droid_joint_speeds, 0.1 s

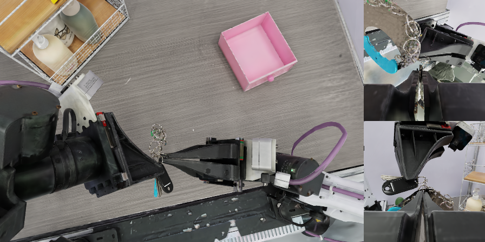R joints 55 72 22 82 -16 9, 165 22 328, 24 83 50, 96 -29 1, 4. L joints -37 78 99 -74 30 -56, 157 51 354, 11 -70 -70, 11 -70 71, 4. Camera 141 5 764, 18 -4 -98, -22 -98 0

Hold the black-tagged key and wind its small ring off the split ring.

[0.00, 0.00, 0.00, 0.00, -0.01, 0.00, 0.78, 0.00, 0.00, 0.00, 0.01, 0.00, 0.00, 1.00]
